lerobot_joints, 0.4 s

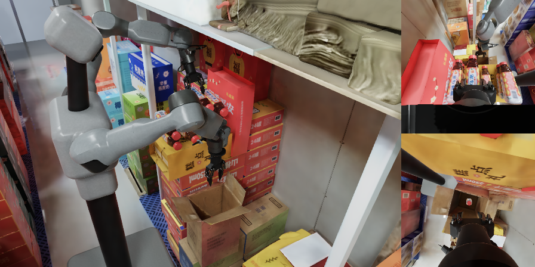R joints 59 64 -116 92 50 -20 -50, 492 -160 477, 0 0 -100, 96 29 0, 62. L joints 95 67 -57 -79 -85 14 64, 538 114 779, 10 -44 -89, -99 -9 -7, 56. Camera -7 -1054 1428, 36 75 -55, 90 -43 0
{"right_j1.pos": 58.7, "right_j2.pos": 64.2, "right_j3.pos": -116.5, "right_j4.pos": 92.0, "right_j5.pos": 49.6, "right_j6.pos": -20.4, "right_j7.pos": -49.8, "right_grip.pos": 69, "left_j1.pos": 94.7, "left_j2.pos": 67.3, "left_j3.pos": -57.3, "left_j4.pos": -78.7, "left_j5.pos": -84.6, "left_j6.pos": 14.5, "left_j7.pos": 64.1, "left_grip.pos": 62}

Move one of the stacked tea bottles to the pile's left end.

{"right_j1.pos": 58.7, "right_j2.pos": 64.2, "right_j3.pos": -116.5, "right_j4.pos": 92.0, "right_j5.pos": 49.6, "right_j6.pos": -20.4, "right_j7.pos": -49.8, "right_grip.pos": 69, "left_j1.pos": 92.2, "left_j2.pos": 66.1, "left_j3.pos": -57.2, "left_j4.pos": -82.9, "left_j5.pos": -84.9, "left_j6.pos": 15.4, "left_j7.pos": 62.5, "left_grip.pos": 42}
